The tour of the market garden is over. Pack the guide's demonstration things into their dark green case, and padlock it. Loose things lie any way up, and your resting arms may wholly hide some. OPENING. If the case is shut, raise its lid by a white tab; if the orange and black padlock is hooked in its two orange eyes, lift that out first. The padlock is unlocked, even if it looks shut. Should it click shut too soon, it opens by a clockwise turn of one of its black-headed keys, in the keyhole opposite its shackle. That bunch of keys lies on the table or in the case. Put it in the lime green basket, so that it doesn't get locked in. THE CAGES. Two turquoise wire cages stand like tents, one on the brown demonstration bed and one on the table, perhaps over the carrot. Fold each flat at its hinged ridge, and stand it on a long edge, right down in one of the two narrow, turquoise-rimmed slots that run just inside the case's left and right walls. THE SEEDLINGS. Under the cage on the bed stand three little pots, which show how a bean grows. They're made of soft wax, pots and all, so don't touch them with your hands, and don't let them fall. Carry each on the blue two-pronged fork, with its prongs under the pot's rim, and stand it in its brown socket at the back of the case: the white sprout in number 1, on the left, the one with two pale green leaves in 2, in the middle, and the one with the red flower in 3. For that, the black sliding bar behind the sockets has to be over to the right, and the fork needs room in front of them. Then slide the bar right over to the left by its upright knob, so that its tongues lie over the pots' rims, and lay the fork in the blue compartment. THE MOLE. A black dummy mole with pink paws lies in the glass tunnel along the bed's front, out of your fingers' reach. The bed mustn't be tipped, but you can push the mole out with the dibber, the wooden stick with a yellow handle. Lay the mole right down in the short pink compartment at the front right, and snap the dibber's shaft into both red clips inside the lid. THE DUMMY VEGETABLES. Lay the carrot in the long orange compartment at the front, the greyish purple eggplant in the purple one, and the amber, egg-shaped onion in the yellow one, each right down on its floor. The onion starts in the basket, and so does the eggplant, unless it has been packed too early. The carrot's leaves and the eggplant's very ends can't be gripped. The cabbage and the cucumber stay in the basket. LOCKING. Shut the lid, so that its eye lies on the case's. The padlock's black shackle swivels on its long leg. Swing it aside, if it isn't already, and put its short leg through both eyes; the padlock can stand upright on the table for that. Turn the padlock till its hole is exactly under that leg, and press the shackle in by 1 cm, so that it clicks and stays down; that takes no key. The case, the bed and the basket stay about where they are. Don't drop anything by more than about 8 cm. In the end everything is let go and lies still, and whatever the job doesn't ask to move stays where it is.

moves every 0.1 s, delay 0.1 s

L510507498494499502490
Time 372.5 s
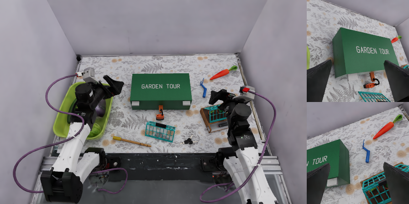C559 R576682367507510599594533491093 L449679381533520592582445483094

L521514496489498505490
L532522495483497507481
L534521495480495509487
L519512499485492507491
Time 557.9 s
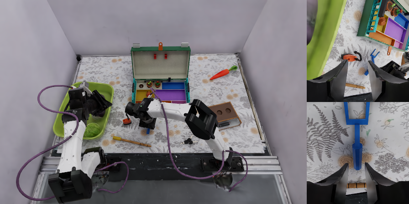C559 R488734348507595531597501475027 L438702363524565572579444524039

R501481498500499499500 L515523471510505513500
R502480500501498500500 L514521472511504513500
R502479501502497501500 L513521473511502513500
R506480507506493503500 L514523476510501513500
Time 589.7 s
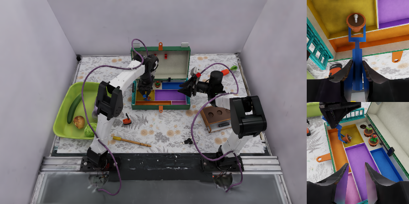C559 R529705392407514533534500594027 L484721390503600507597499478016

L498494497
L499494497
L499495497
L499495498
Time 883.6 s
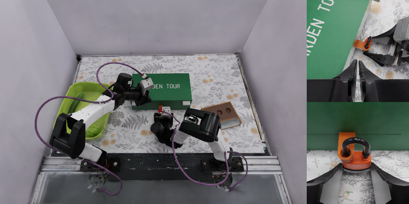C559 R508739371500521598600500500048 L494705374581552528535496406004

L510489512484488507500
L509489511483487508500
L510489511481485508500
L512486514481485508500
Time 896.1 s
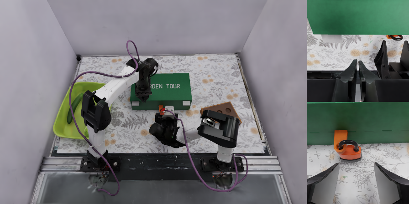C559 R512732364503529596600501497060 L483707373500599516600500501004

R504492492496498500500 L480491495
R503490493496498501500 L480491495
R501490494497498502500 L483492495
R500492495 L486493495
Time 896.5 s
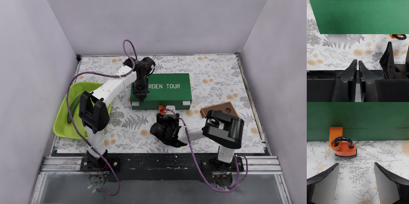C559 R514732362503533594600499497060 L480706374500599516600500500004

R499494497 L488494494
R499494497 L489494495
R498493498 L489494495
R498493498 L489494495
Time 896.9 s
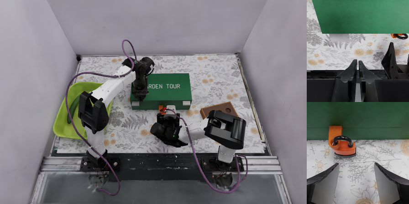C559 R514732361503535594600498498060 L479705373500599516600500500004

R498493498 L491494496
R498495499 L494495497
R498498499 L498499497
L499502498
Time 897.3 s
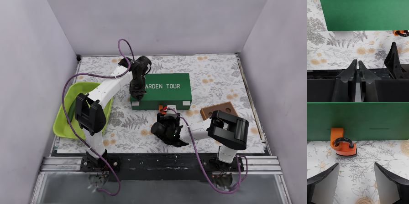C559 R514730361502535594600500498060 L477703373502598518600499499004

L499503498
L500502499
L500502500
L500502500
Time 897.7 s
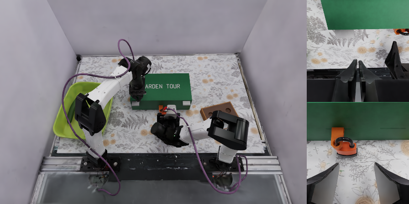C559 R514730361501535594600500498060 L476703372501599517600499498004

L501502500
L501502500
L501502500
hold
L501502500
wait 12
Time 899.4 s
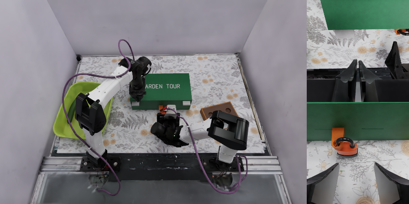C559 R514730361501535594600500498060 L476704372501599516600499498004

done
